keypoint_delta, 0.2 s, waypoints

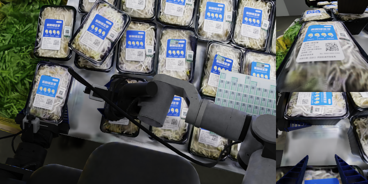R -114 1061 166, -64 76 13, 19 -1 98, 66. L -285 1103 157, 19 32 93, 98 0 -20, 103. Camera 1122, 0 98 17, 100 0 0

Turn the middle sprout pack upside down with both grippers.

R505501499501500505499501496 L501500502504500499495500501
